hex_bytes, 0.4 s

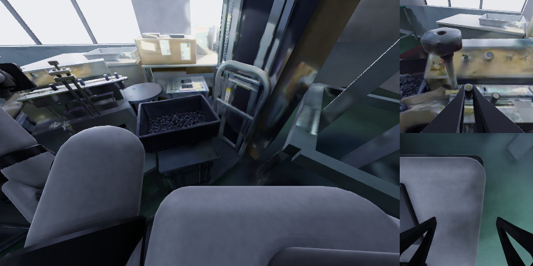R 259 765 91, -1 100 0, 100 1 0, 89. L -597 144 386, -56 26 79, 81 -1 58, 11. Base. Camera 505, 0 72 70, 100 -1 0

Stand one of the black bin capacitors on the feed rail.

8008008008008008000337CA7D584A80D85880DFFF800800800
